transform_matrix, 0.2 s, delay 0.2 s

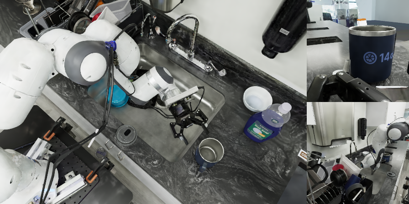R 490 -346 53, -38 -92 -1, -92 38 -1, 88. Camera 176 -387 899, 34 29 -89, 64 -77 0
matrix: -0.016 -0.924 -0.381 0.490 -0.008 0.381 -0.924 -0.346 1.000 -0.012 -0.013 0.053; gripper: 0.088

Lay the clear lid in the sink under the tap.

matrix: -0.065 -0.808 -0.586 0.464 -0.059 0.589 -0.806 -0.221 0.996 -0.018 -0.086 0.061
